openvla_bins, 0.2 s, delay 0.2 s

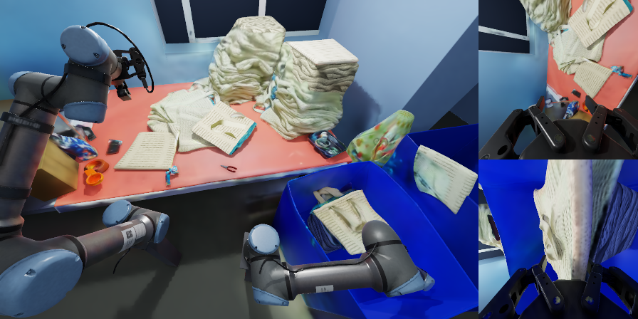R 769 471 1153, -35 -35 87, 17 89 43, 79. L -417 -281 681, -31 -15 94, 25 94 23, 87. Camera 980, 0 -63 -78

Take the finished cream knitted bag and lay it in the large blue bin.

132 136 123 120 131 126 254 128 128 128 128 128 128 254
